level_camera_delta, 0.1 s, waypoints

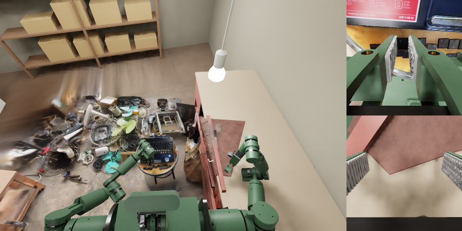R 343 1006 385, -3 100 1, 72 1 69, 85. L -226 1261 511, -1 100 0, 100 1 10, 15. Camera 1307, -2 78 63, 100 2 0

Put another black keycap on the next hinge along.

L500480500500500500499
